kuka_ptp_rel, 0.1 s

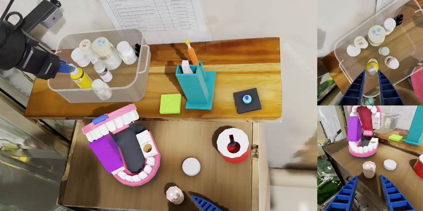R joints -31 -66 88 -141 55 47 1, 277 -21 -3, 68 67 -30, 70 -71 0, 47. L joints -98 68 -84 -68 -73 -68 -80, 546 260 102, 30 -18 -94, -51 -86 0, 26. Camera 151 -195 717, 42 31 -85, 14 -95 -28

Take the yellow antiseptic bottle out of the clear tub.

R: GRIP(47.2)
L: PTP_REL {A1 0.26, A2 -0.25, A3 -0.07, A4 0.13, A5 -0.09, A6 0.35, A7 0.01}
L: GRIP(25.6)
